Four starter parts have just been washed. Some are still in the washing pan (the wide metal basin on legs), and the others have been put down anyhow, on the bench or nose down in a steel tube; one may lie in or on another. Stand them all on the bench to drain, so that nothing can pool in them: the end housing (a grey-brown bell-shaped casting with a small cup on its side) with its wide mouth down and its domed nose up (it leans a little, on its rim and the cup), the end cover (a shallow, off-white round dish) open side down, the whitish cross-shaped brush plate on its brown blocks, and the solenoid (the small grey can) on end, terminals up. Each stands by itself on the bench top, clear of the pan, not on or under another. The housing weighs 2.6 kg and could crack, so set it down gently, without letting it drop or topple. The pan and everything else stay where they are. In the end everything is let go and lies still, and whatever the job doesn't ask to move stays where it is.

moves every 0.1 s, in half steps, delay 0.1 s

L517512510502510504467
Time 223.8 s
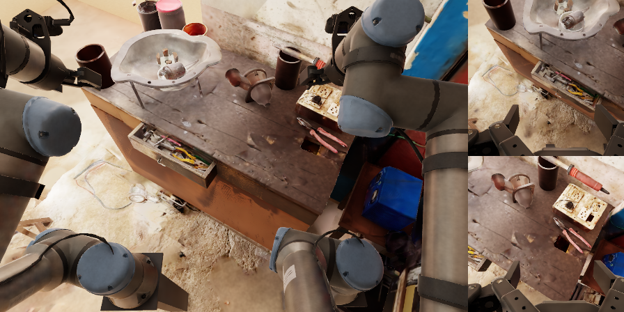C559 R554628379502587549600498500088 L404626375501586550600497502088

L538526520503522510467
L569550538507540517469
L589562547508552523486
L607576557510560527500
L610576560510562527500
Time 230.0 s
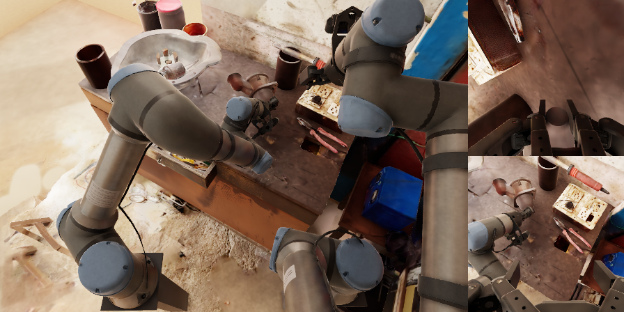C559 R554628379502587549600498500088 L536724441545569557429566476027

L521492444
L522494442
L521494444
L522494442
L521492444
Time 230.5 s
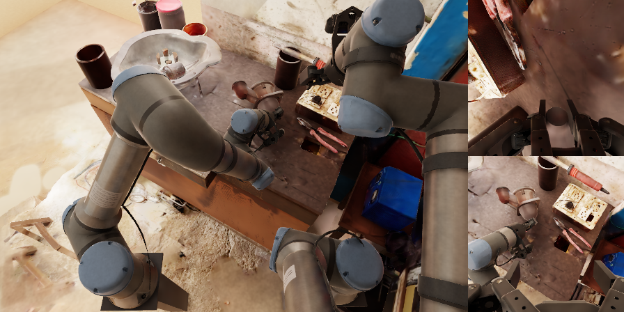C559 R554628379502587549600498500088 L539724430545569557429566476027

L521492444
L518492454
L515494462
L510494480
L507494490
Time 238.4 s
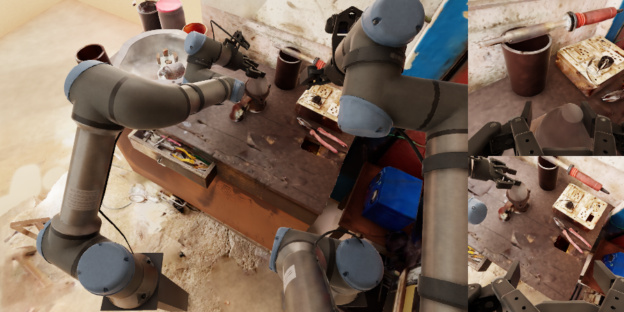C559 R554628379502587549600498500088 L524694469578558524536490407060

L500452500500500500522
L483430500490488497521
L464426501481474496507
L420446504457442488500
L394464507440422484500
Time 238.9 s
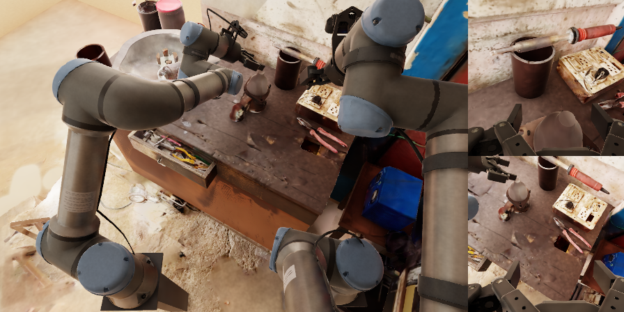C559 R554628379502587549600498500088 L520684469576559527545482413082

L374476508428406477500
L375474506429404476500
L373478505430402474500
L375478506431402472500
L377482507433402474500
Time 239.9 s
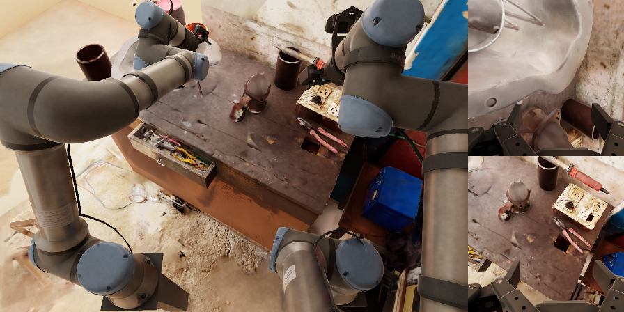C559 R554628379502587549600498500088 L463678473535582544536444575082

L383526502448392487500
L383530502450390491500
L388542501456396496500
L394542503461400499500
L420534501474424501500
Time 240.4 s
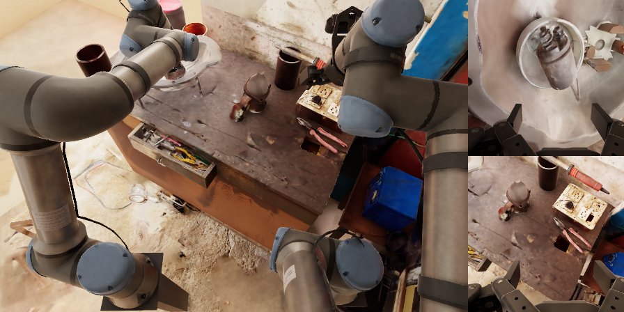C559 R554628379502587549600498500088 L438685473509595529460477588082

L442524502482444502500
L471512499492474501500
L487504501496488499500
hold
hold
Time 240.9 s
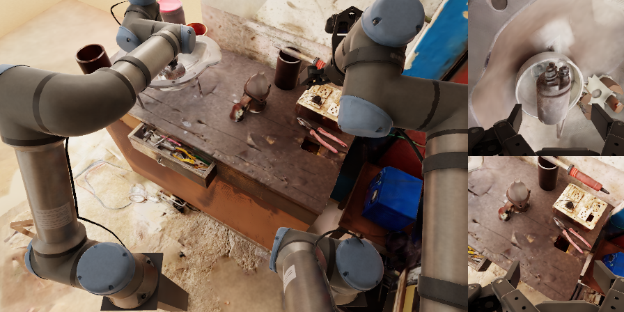C559 R554628379502587549600498500088 L431688474502597523439483577082

hold
L500520503498500503494
L503540510496500505494
L505556514497500508495
L506556516498498506500
L503550512
L501548508
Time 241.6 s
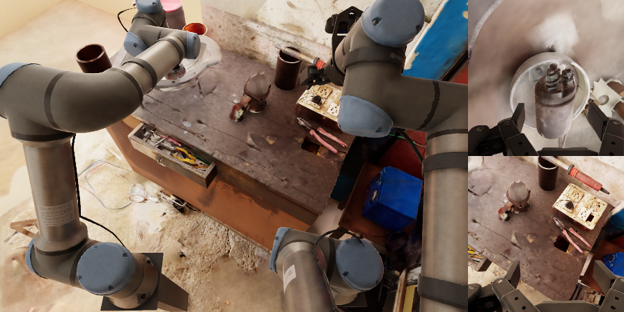C559 R554628379502587549600498500088 L431699476498598521439482577076

L500538507
L500538507
L499524504497502500460
L500512500497502500460
L498502499500500500460
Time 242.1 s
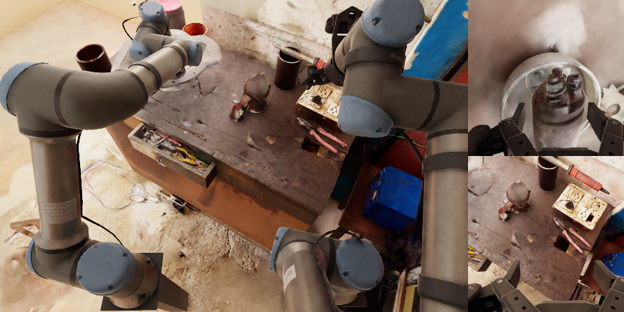C559 R554628379502587549600498500088 L431705477498598520439483577066

L500500500500500500460
L501502498500500500460
L501502498500500500460
L501502498500500500460
hold
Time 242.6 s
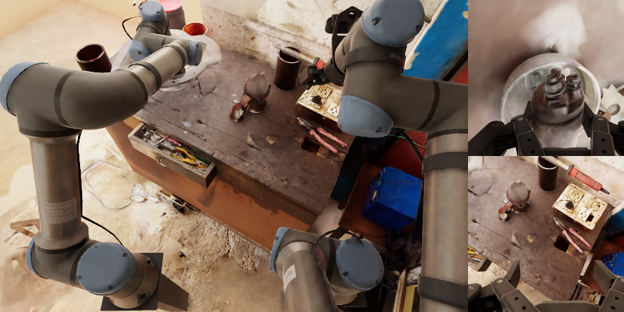C559 R554628379502587549600498500088 L431705477498598521439482577056

hold
hold
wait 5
L501484498
L501468498
L500444500
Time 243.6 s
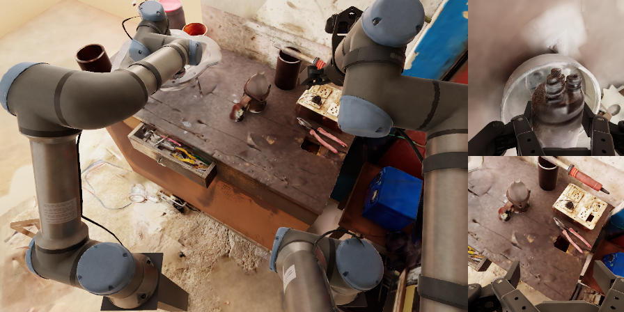C559 R554628379502587549600498500088 L431704477498598519439483578056

L502424504
L507398493502502504490
L514380481501506508490
L533384447499514522490
L547404421498522533490
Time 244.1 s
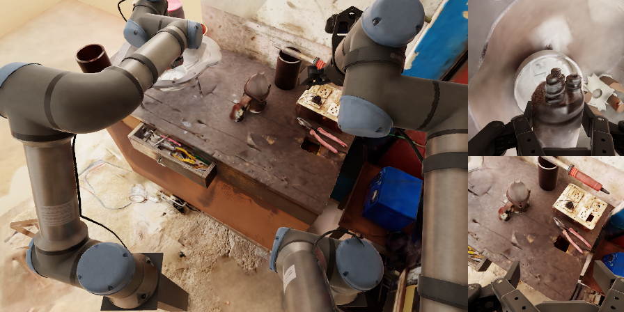C559 R554628379502587549600498500088 L433684473493598519443481580056

L560426396496528544490
L560434393495530548490
L564448388495534555490
L565458386494538560490
L566482385494544567490
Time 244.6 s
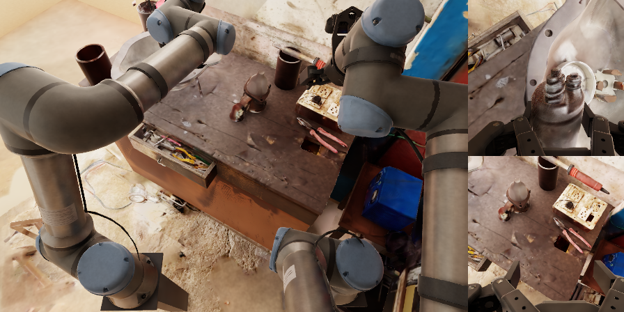C559 R554628379502587549600498500088 L447671448460589520475469592056

L565500386492546573490
L559540397493550579490
L553566413491550580490
L538600436491548575490
L530614452491542570490
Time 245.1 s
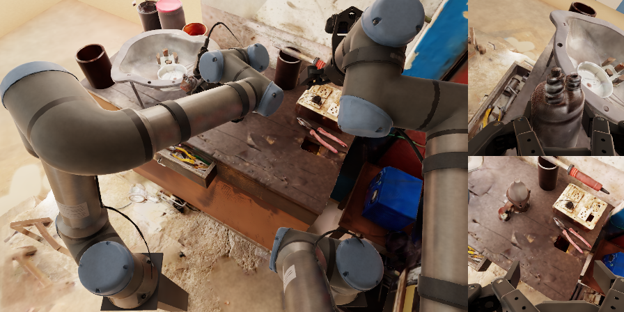C559 R554628379502587549600498500088 L459679428428560534524475594056

L518628471493538561490
L514630481493536557490
L507620493494528543490
L505608496495520534490
L502580501498510516490
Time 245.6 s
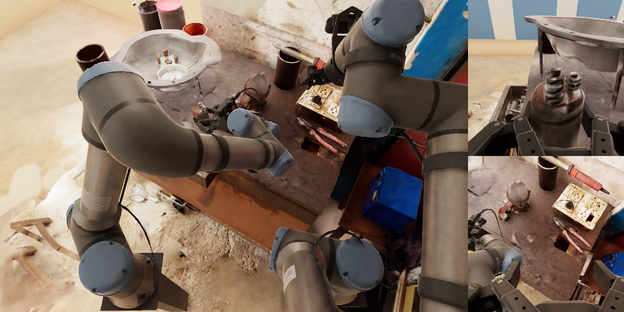C559 R554628379502587549600498500088 L463707422420528553554498584056

L502562501500506507490
L502530501
L502512501
hold
hold
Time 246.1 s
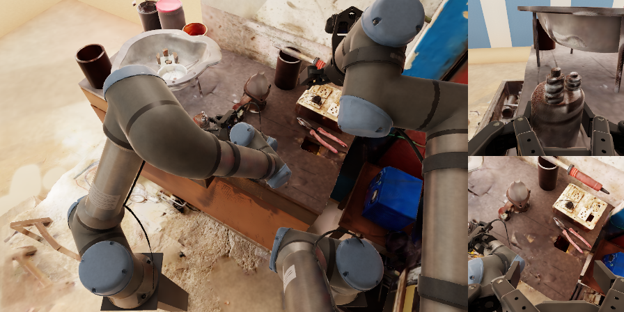C559 R554628379502587549600498500088 L463717422420524555557502582056

hold
L500514503
L500530503502500501490
L500536503
L499528502
L502512501500500500526
L500506500500500500526
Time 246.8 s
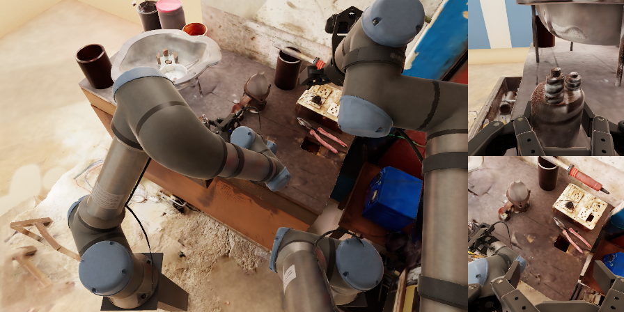C559 R554628379502587549600498500088 L463722422420523556558501582056

L498502499500500500526
L498502499500500500519
L500502500500500500506
hold
hold
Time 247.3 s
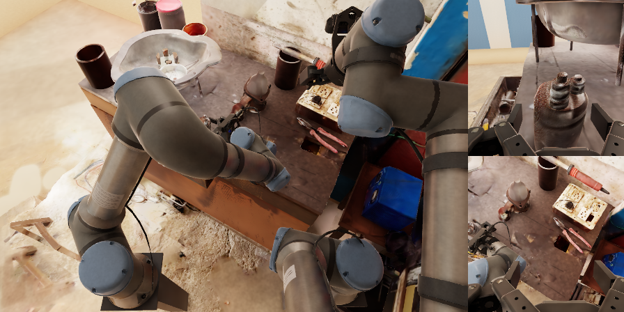C559 R554628379502587549600498500088 L463722422420523556558501582081

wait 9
L514496488
L529492477
L554484460
L566476454
L564440455491502491460
L553406464483504486460
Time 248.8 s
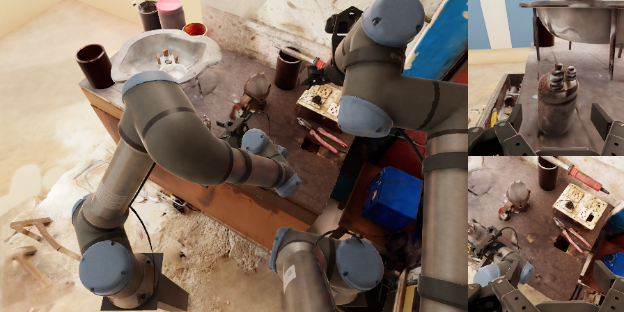C559 R554628379502587549600498500088 L474719414421524556558502582080

L524370488472508475460
L499364504467510471465
L473362527459512465481
L463366537456512466489
L445382556451514462500
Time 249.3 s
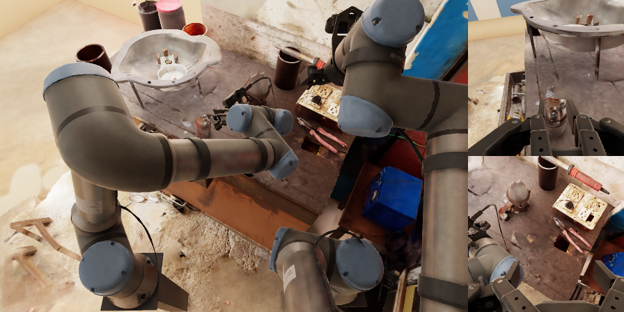C559 R554628379502587549600498500088 L475692415432553551564509576028

L434396568450514459500
L416426585450514459500
L410448590452514460500
L401478599455512463500
L400496601459512465500
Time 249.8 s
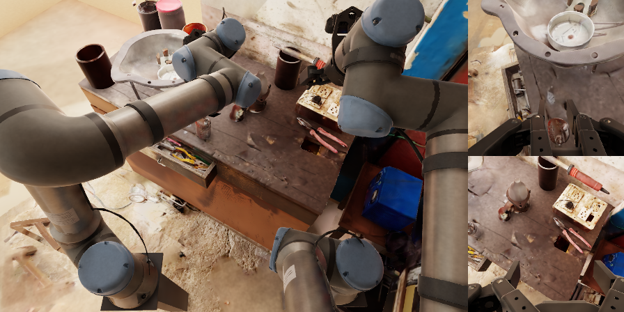C559 R554628379502587549600498500088 L458674432458586530575515564028

L402518602463510469500
L401526599464510471500
L401540599467508474500
L403544597469508475500
L410550590474508478500
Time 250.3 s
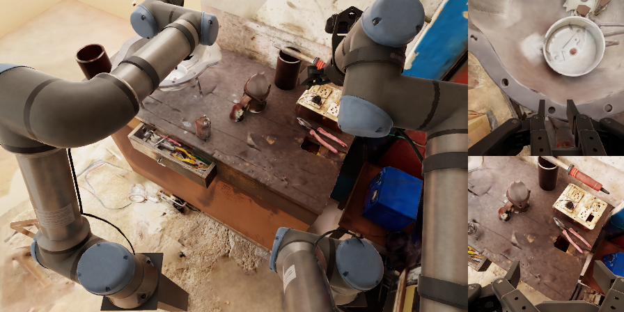C559 R554628379502587549600498500088 L434679457484599503584512553028

L416548585477508481500
L436542562482506487500
L453532545487504491500
L479516519494502495500
L489506509
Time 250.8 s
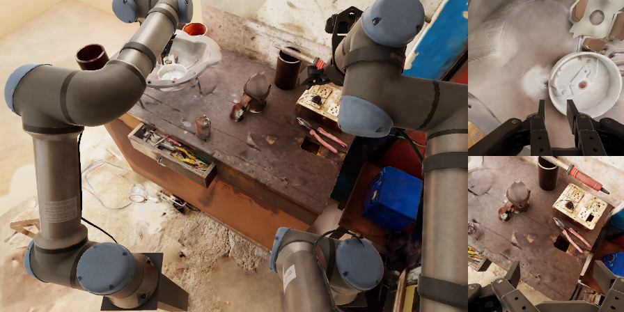C559 R554628379502587549600498500088 L421687470494599491587510548028

hold
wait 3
L500520490503488500500
L501540481507476500500
L503558475510468500500
L502560477512470501500
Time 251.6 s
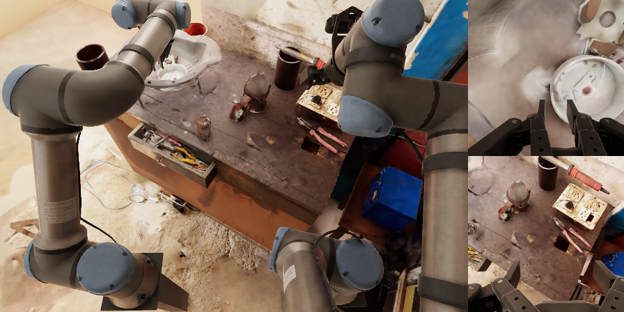C559 R554628379502587549600498500088 L420693469495600492582508556028

L502554484507480500500
L500546490506488499500
L500536497
L500540497
L500522500500500500472
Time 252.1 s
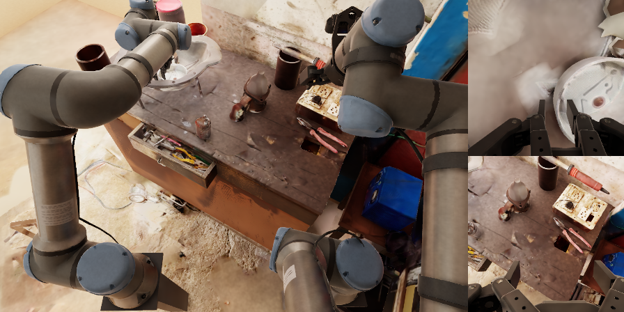C559 R554628379502587549600498500088 L421704466496600497575505566028

L500514500499500502472
L500502500499500502473
L500502500500500500490
L502500501500500500493
L502502501500500500493
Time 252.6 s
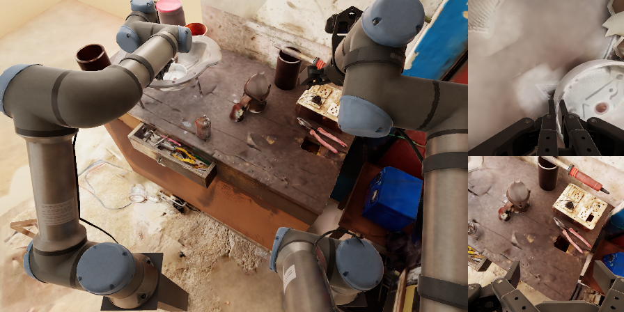C559 R554628379502587549600498500088 L420706466496600497575505566007

L500500500500500500493
hold
hold
hold
hold
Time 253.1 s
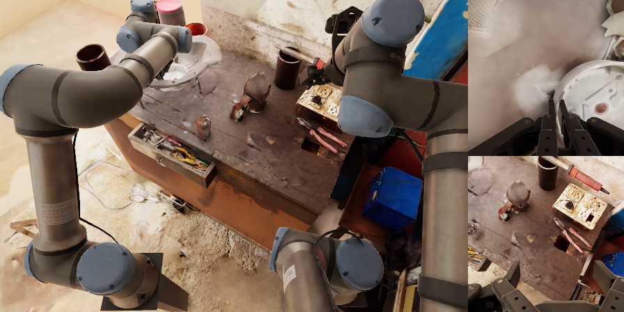C559 R554628379502587549600498500088 L421706466496600497575505566007

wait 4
R486504517501504516470 L500482500
R473508535504510532470 L500464500
R448516566503518561472 L500436503
R434522581503522578487 L500422503
R420524598498524595500 L522400494499508492493
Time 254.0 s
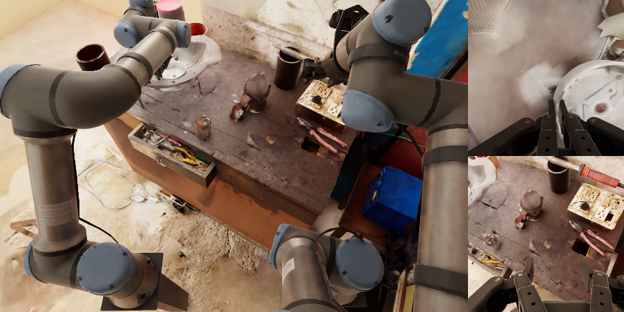C559 R548629386484585551597522493058 L420699466496600496575506566007

R419524599496524598500 L542386483497514483493
R423522597491520595500 L581390467495528469493
R427522591488518588500 L602406455495536462493
R445516569489512566500 L620420446495544459493
R459514550492508549500 L621422445496546460493
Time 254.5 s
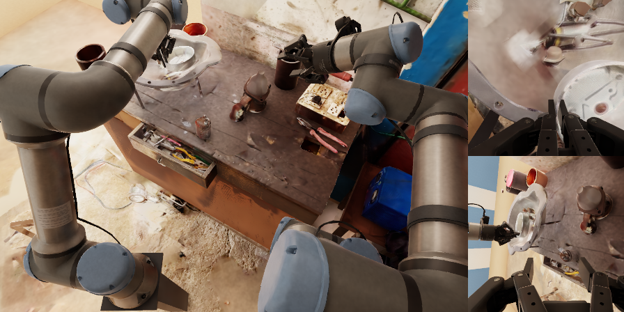C559 R530635409437556554551582475058 L437676458517598491587490549007

R480506520496502522500 L624430444500546463493
R491504509497500510500 L625434442501546464493
L628442442503546468493
L629448440505546469493
L632458440507546473493
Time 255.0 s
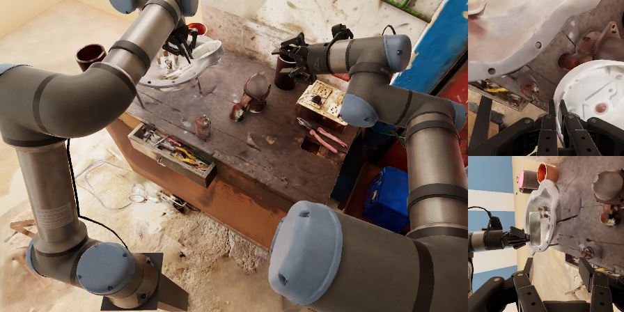C559 R527636412432550553543586473058 L465662445537591481593465515007

L632464437509546477493
L627476441511546481493
L618480442512544484493
L590490457510532490493
L567492469507524493493
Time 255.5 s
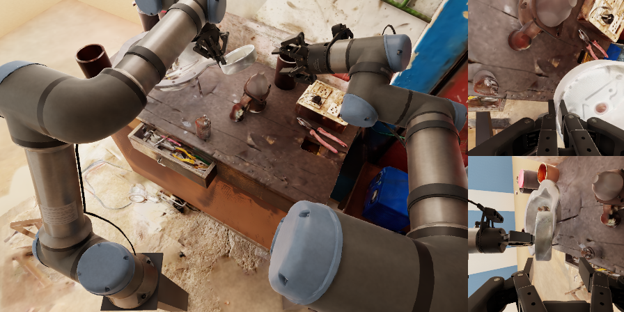C559 R527635412432550554543586473058 L492657432543587474586452482007

L532498486505510496493
L516498494502506497493
hold
hold
hold
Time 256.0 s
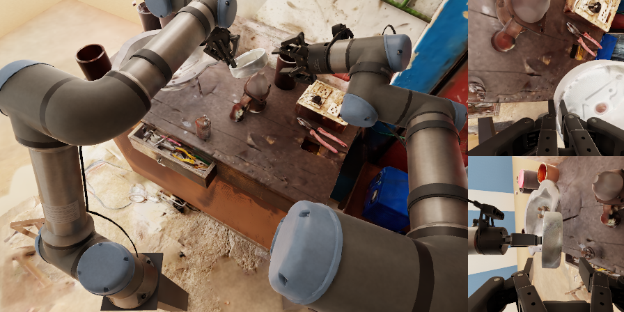C559 R527635412432550554543586473058 L496657430543586473584451477007

hold
R485510511497502498500
R469518522492504497500
R455526532491504496500
R455528532491504496500
R460526528494502498500
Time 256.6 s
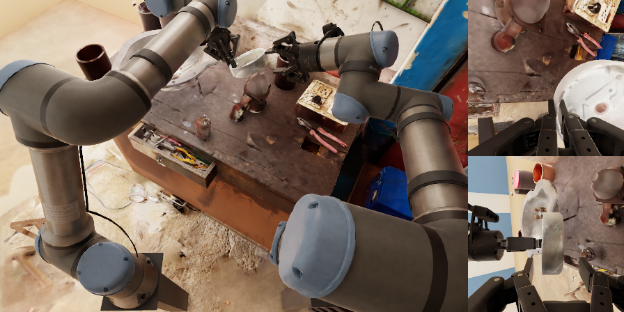C559 R522638416434553553544584469058 L496657430543586473584451477007

R466524523
R474520518
R474520518
R485514511498500499460
R492506504498500499460
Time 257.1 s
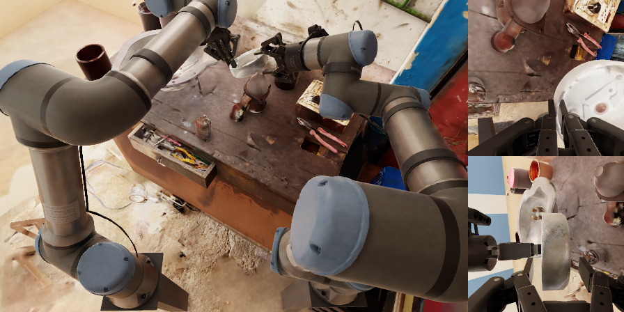C559 R516643421435555552544584467057 L496657430543586473584451477007

R500500500500500500460
R498500499500500500460
R498498499500500500464
R498500499500500500464
R498500499500500500464
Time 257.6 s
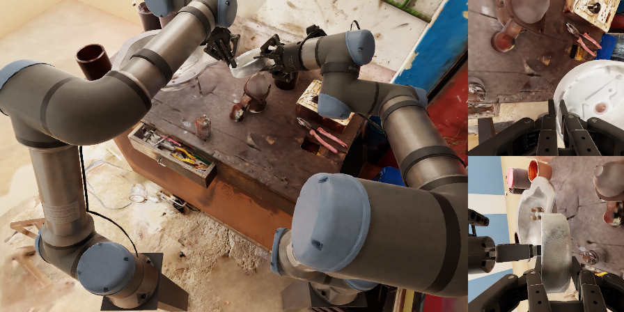C559 R515644421435555552544583466036 L496657430543586473584451477007

hold
hold
hold
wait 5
L498500499500500500521
L498500499500500500521
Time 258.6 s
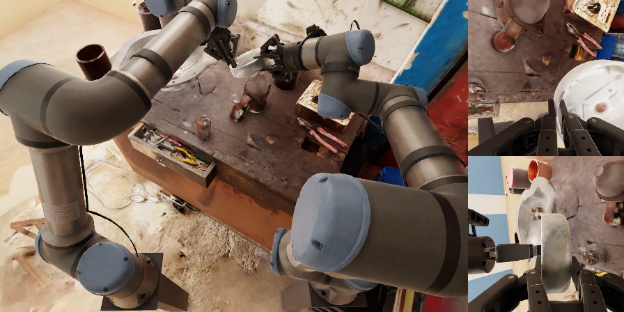C559 R515644421435555552544583466036 L496657430543586473584451477007

L498500499500500500521
L500500500500500500509
hold
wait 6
L491480506
L479460512
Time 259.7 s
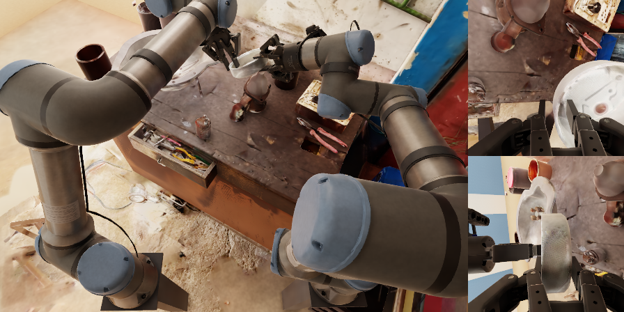C559 R515644421435555552544583466036 L496657430543586473584451477027

L462440525502498501500
L453438530502496504500
R514516488483510507490 L433476552509490511508
R528532475468520514490 L418514566516484516508
R554562453437540526490 L403554580521476522507
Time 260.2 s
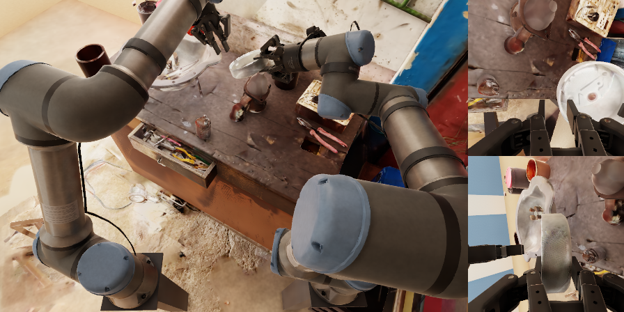C559 R517646419435557550539581457036 L484648439540590480588457479036

R569580442419550533490 L400558581521474522500
R583594429405560540490 L399560582522474524500
R584596428403562539490 L399560582524474522500
R584596425401566537490 L400562581524474522500
R583596426400566536490 L400562581524474522500
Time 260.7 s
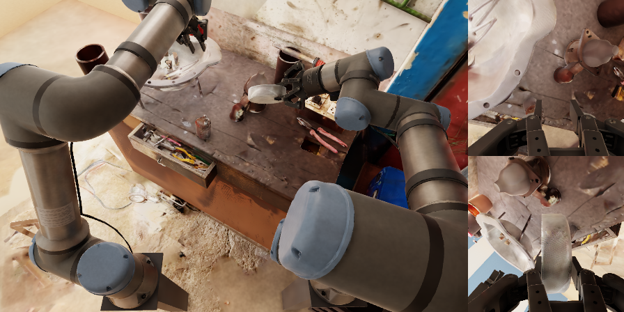C559 R532664406436568536495542410036 L464660456527596501596474490036

R584596425400566536490 L400560581522476524500
R584598425399564538490 L399566582522474524500
R582598424398560535490 L399564582522474524500
R582598424395558536490 L397566581522474524500
R583596422395552533490 L398564579522474524500
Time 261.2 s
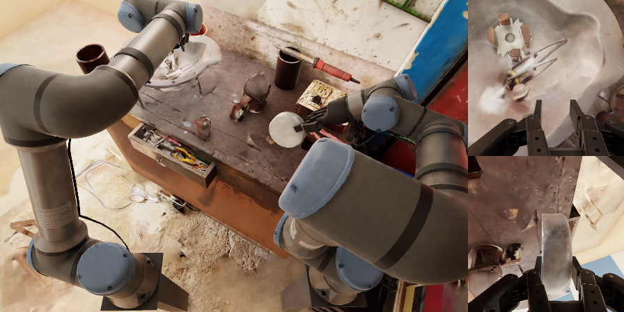C559 R552688387427568511447454429036 L440674476505597525599493508036

R587596424394552534490 L398566579522474524500
R575592433406540531490 L406560575522476521500
R567590442417534529490 L411558572519478521500
R539574466453516518490 L433544552514484515500
R520562482478508506490 L450534538509488511500
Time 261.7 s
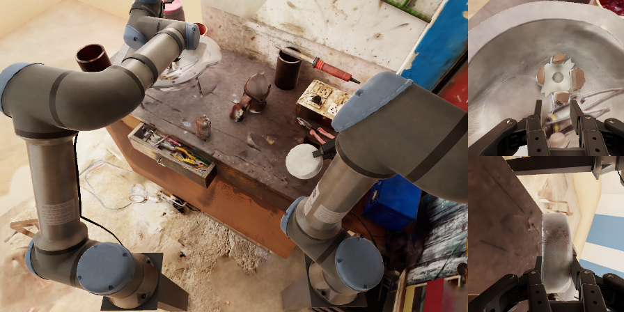C559 R567708372414550493450413495036 L419687492483591539596507525036

R504534498 L477514518505494504500
R500516497 L489508509
hold
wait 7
R500512500499504502490
R500524500498508503490
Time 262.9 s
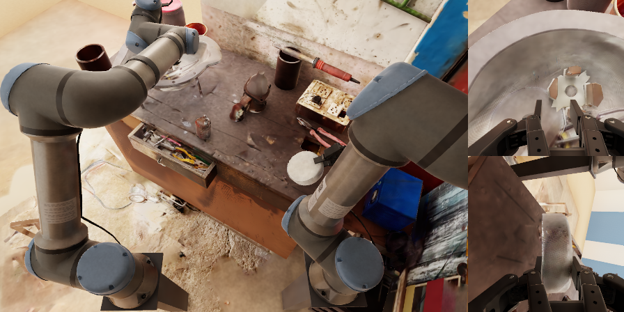C559 R568713372414550493450414496036 L416689494481590540596508528036

R498528499499508502490
R498522499
R497512500500500500522
R499506502499500502522
R499500502500500500522
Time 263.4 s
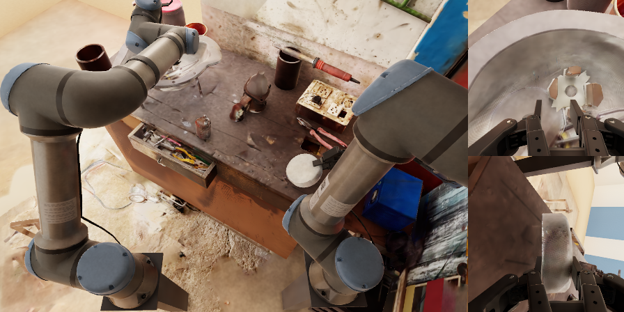C559 R567717372413549495451413498039 L416689494481590540596508528036

R502500501500500500516
hold
hold
hold
hold
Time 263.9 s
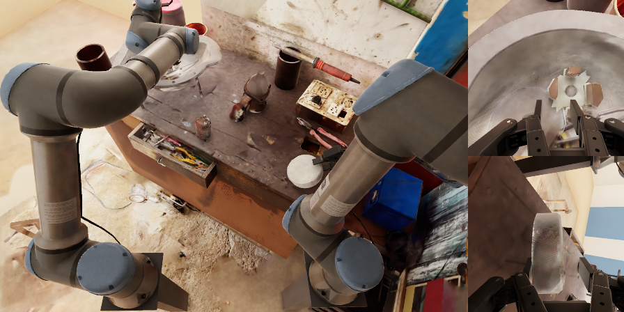C559 R567717372413549495451413498058 L416689494481590540596508528036

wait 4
R504512501
R507526500
R510536500
R508538499
R516532499
R522526501
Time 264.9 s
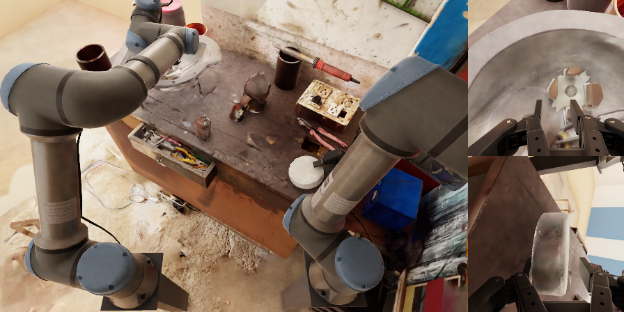C559 R569723372413550495450413498058 L416689494481590540596508528036

R530512502
R535506503
R538500503
R536502501
R522500501
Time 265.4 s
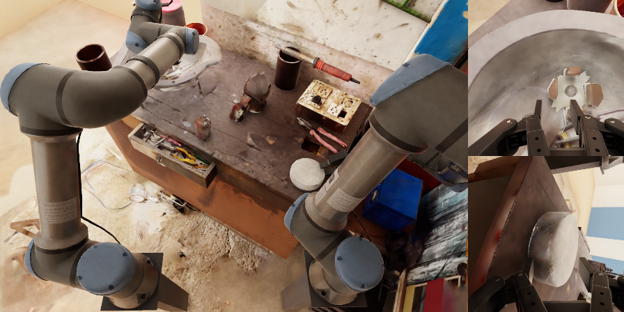C559 R577725373413549495451413498058 L416689494481590540596508528036

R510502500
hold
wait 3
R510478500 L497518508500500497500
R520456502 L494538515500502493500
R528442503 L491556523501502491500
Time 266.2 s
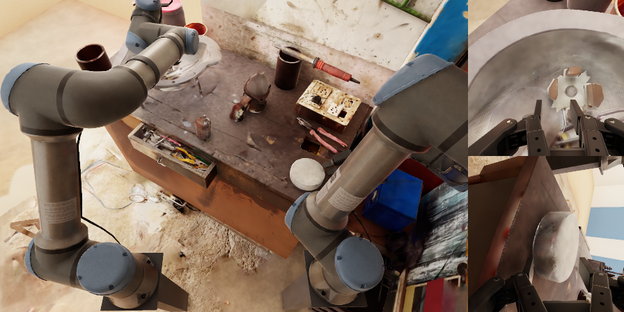C559 R579724373413549495451413498058 L416690495482590540596507528036

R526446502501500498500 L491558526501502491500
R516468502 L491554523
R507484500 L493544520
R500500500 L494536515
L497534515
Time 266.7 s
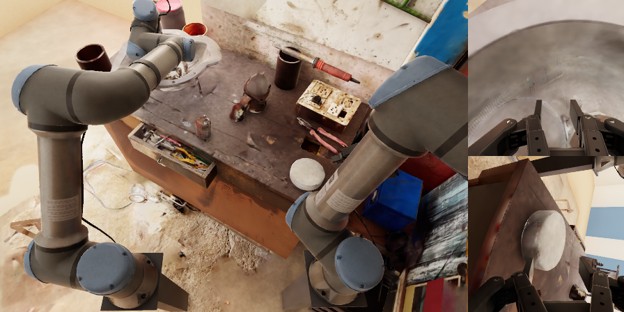C559 R583715373413550495450413498058 L414703500486590541596502527036

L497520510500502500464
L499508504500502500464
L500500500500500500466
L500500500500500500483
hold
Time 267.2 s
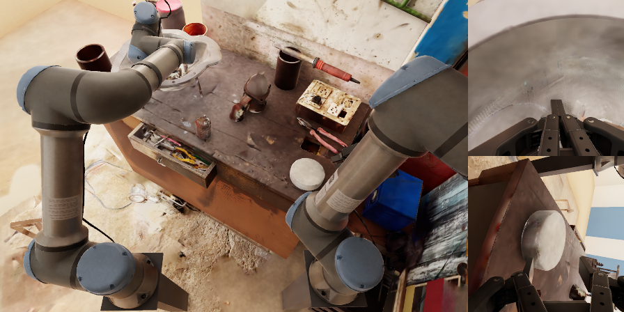C559 R584716373413550495450413498058 L413705502486590541596502527000

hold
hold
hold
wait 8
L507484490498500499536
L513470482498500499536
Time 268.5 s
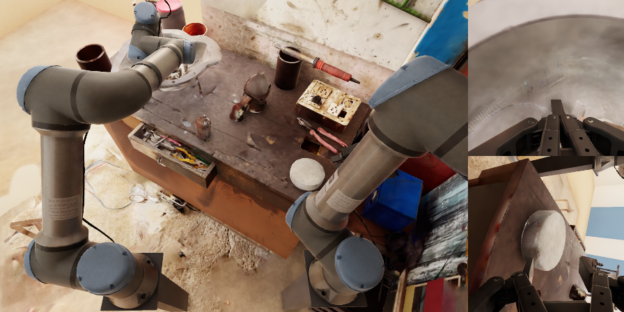C559 R583716373413550495450413498058 L414705501486590541596503527001

L530454462496498499534
L541448450496498499521
L550460437493498500507
L551474436493498500500
L543490447493498500500
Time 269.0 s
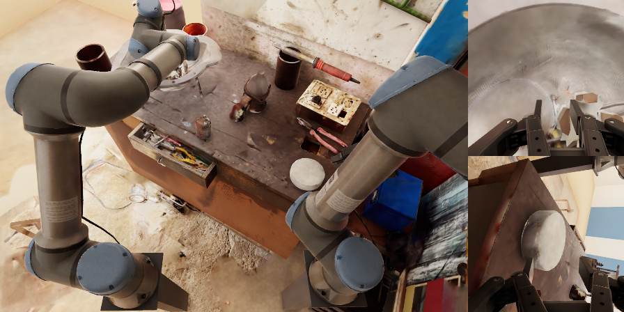C559 R583716373413550495450413498058 L421697492487592537596503527036

L531492461
L514494481
L507496490
L500494500
L500496500
